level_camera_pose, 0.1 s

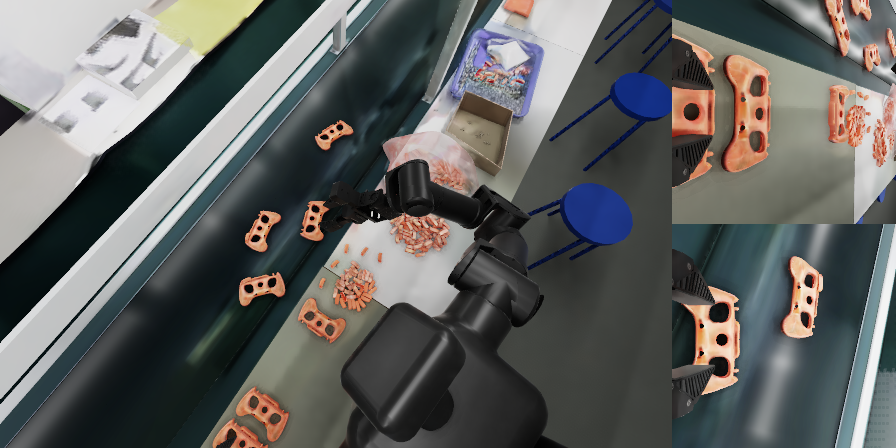R -35 930 369, -64 76 14, 21 0 98, 58. L -256 986 -274, 43 58 69, 84 1 -54, 42. Camera 1018, 0 94 34, 100 0 0
R491732342436576514521500598058 L436747182543558569584501446042

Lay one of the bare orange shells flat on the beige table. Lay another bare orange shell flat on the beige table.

R491732343436576514521500598059 L436748181544558568584500446060
